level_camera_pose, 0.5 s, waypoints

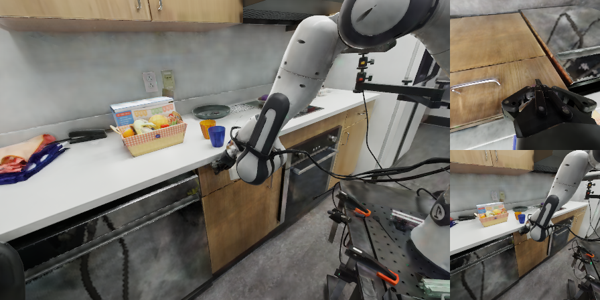R -62 454 680, -51 77 39, -80 -24 -56, 0. Camera 573, -3 46 89, 100 6 0
R485614420449577539420476444000

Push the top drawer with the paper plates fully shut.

R484611420449576540420476444040
